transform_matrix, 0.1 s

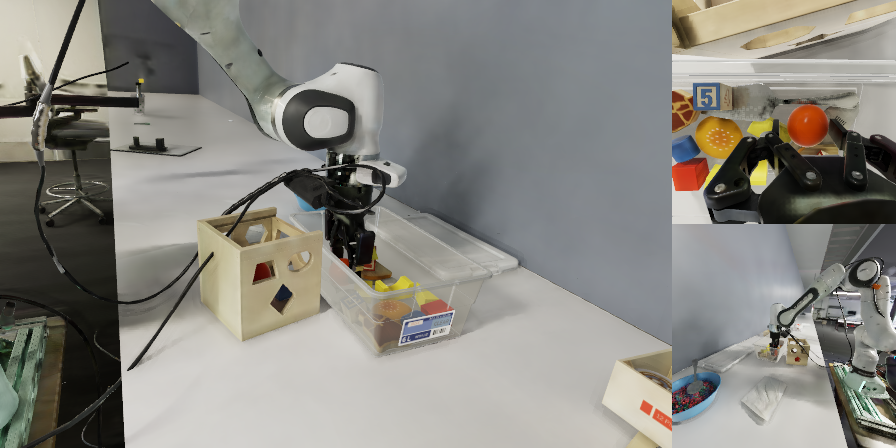R 571 12 33, -1 0 -100, 0 100 0, 65. Camera 224 -638 390, 42 84 -34, 90 -43 5
matrix: -1.000 -0.003 -0.005 0.571 -0.003 1.000 -0.005 0.012 0.005 -0.005 -1.000 0.033; gripper: 0.065

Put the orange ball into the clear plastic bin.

matrix: -1.000 0.005 -0.007 0.570 0.005 1.000 0.002 0.015 0.007 0.002 -1.000 0.035; gripper: 0.072
